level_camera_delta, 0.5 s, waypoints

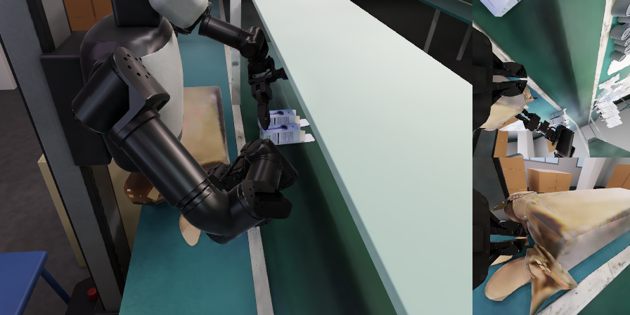R -117 753 866, -57 69 45, 67 70 -24, 3. L 105 669 1121, 6 62 -78, -44 -69 -58, 3. Camera 818, 0 58 81, 100 0 0

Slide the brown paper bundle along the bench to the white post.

R499500509500500500501 L500500500500500500501
